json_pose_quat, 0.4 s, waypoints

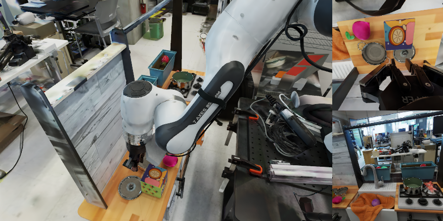R 662 245 276, 9 0 -100, 8 100 1, 36. Camera 437 581 883, 25 -71 -66, -94 -34 1
{"arm": {"position": [0.662, 0.245, 0.276], "rotation": [0.044, 0.040, 0.998, 0.003], "gripper": 0.036}}

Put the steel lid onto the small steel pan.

{"arm": {"position": [0.678, 0.266, 0.262], "rotation": [0.042, 0.044, 0.998, 0.000]}}
